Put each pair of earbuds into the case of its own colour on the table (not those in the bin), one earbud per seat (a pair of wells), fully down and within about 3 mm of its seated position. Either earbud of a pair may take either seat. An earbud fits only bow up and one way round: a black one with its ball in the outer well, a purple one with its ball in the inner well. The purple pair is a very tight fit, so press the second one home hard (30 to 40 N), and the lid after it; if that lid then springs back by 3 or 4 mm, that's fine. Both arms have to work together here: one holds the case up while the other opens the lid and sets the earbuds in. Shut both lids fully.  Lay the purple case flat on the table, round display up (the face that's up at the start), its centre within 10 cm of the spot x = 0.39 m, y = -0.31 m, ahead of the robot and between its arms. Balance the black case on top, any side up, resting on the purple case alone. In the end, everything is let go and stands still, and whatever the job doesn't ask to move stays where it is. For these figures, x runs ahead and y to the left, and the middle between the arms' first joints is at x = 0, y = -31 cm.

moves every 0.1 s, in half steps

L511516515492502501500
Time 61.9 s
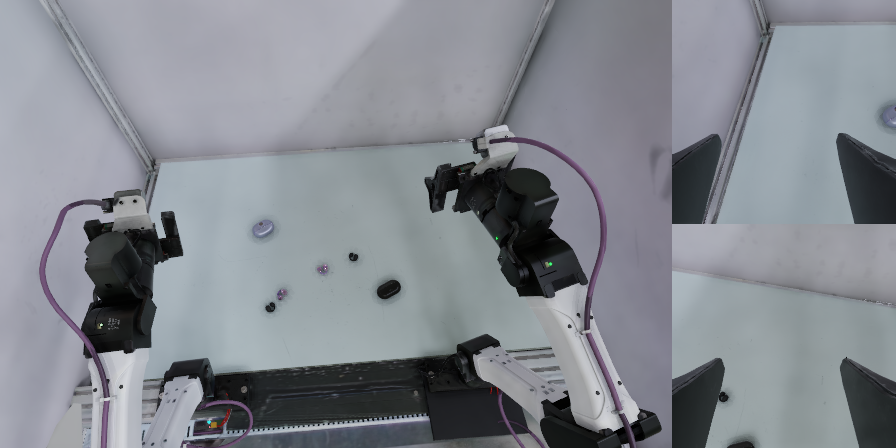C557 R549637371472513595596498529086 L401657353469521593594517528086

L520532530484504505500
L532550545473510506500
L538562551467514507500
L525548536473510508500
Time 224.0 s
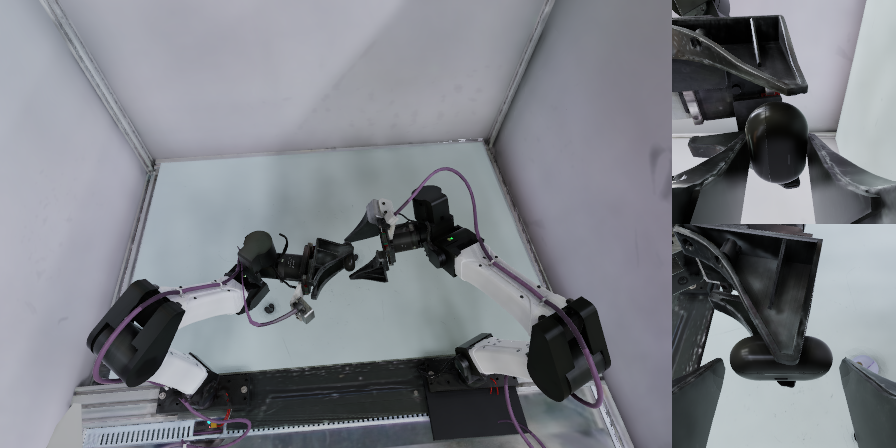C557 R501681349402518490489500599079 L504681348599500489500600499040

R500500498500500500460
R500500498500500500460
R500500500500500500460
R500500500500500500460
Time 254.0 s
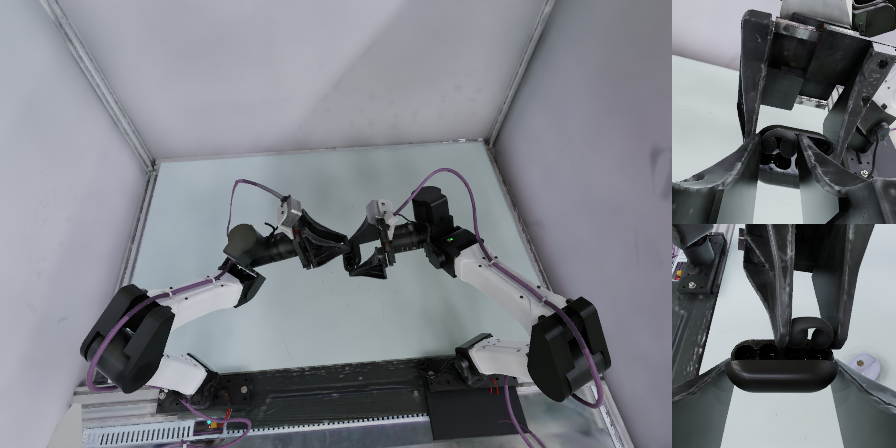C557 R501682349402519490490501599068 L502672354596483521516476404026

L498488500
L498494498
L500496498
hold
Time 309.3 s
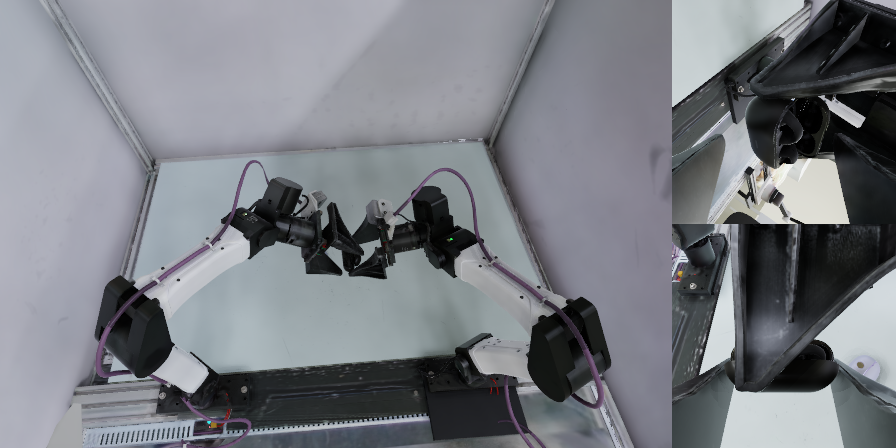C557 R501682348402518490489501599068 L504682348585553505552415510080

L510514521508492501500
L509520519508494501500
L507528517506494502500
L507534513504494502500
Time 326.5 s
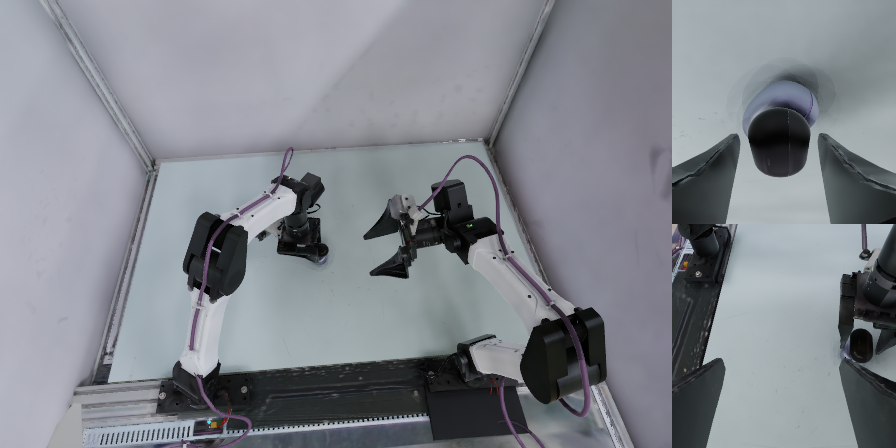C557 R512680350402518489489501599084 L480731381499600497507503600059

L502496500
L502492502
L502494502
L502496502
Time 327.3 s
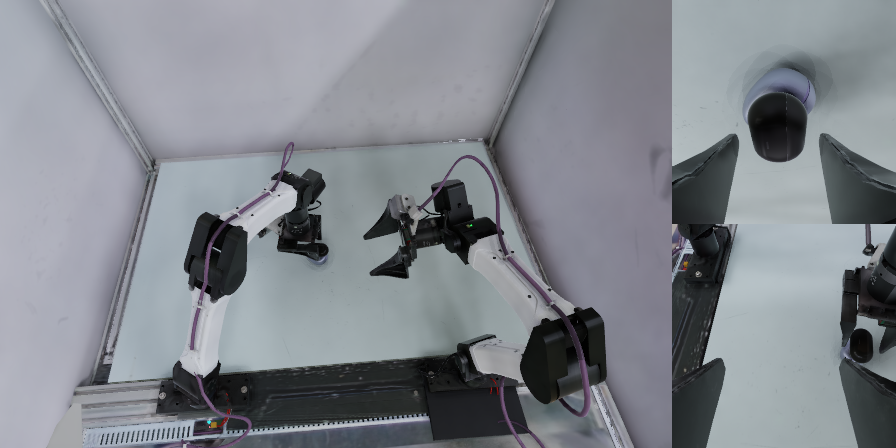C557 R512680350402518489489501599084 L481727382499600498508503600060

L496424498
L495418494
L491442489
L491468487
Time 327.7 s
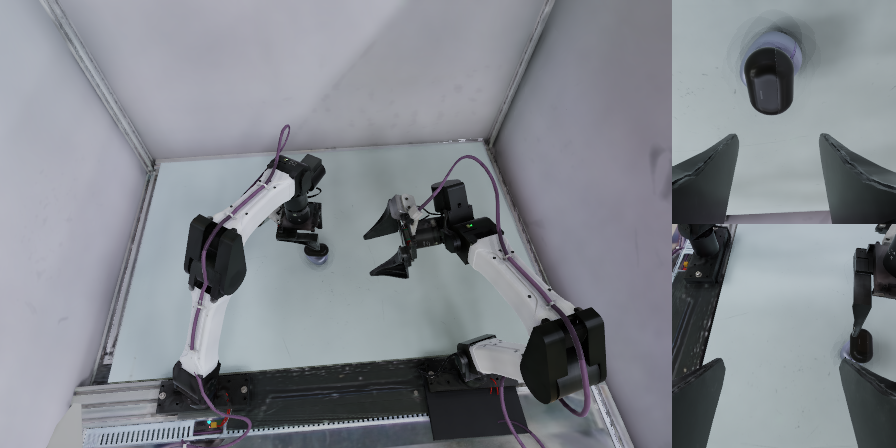C557 R512680350402518489489501599084 L481716383500600499508501600060

L489490485
L493496489
L496496496
L496496498
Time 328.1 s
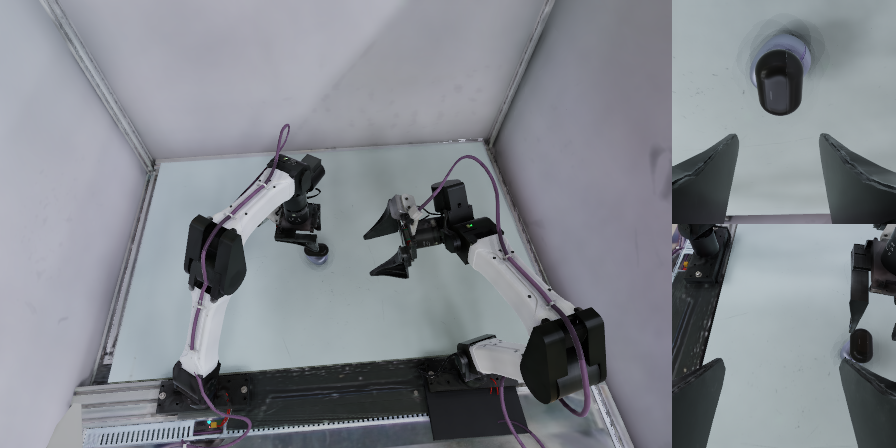C557 R512680350402518489489501599084 L480716381499600497507503600060

L498494498
L498496500
L498496500
L498496500
L498496500
L498496500
L498496500
L498496500
L498496500
L498496500
L498496500
L498494500
L500496502
L500496502
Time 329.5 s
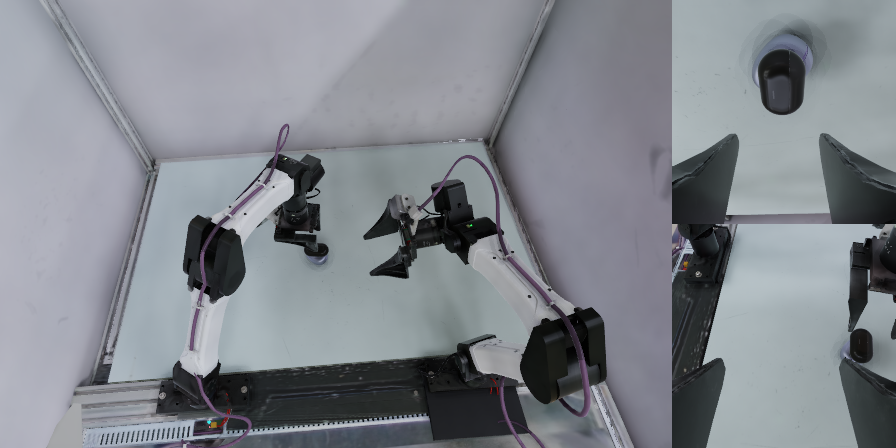C557 R512680350402518489489501599084 L480715381499600497507503600060

hold
hold
hold
hold
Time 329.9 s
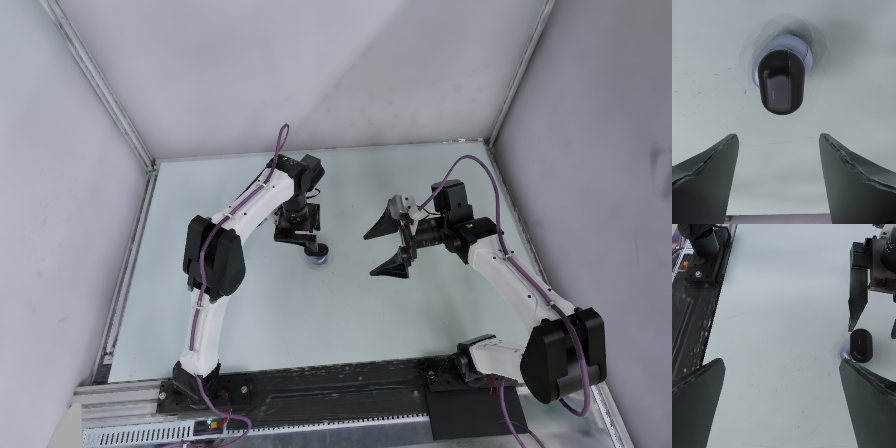C557 R512680350402518489489501599084 L480715381499600497507503600060

hold
hold
hold
hold
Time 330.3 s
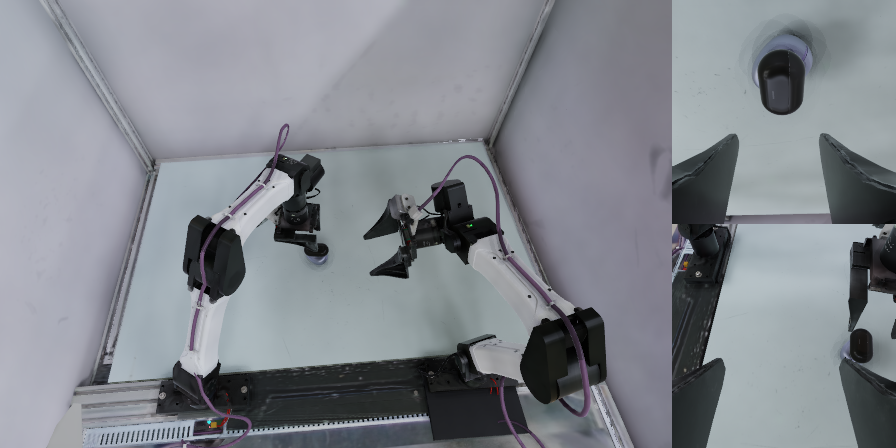C557 R512680350402518489489501599084 L480715381499600497507503600060

done
